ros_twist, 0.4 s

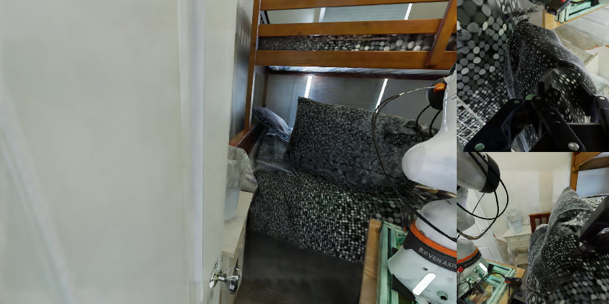R -20 -567 309, 39 53 -76, 5 81 59, 42. Camera 196 638 506, 59 -73 -35, -77 -64 4

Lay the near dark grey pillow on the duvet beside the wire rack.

twist: {linear: {x: 0.000, y: 0.001, z: 0.002}, angular: {x: 0.00, y: 0.00, z: 0.00}}
gripper: {position: 0.059}
